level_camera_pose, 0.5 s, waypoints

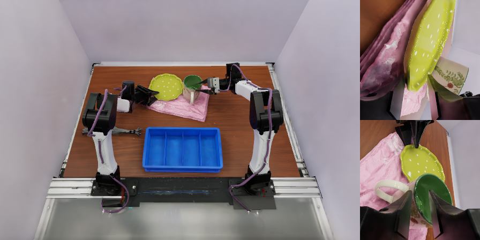R 89 811 667, -98 17 2, -9 -63 77, 26. L -138 913 694, 49 51 71, 28 -86 42, 34. Camera 947, 0 86 51, 100 0 0
R522703417402517502491437577026 L466728423549551571528414542034

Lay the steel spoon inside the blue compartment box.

R522704417402518503491438578026 L466728424549551570528414542034
